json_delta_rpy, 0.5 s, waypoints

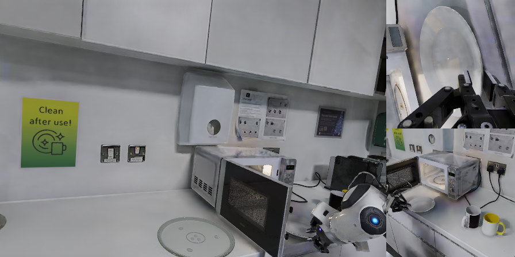R 392 113 25, 71 -39 -58, -51 28 -81, 21. Camera -121 975 474, 86 -50 -10, -49 -87 11

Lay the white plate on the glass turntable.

{"arm": {"position": {"x": 5.5, "y": 0.4, "z": 3.3}, "rotation": {"roll": 0.2, "pitch": 0.0, "yaw": 0.0}, "grip": 0.00}}
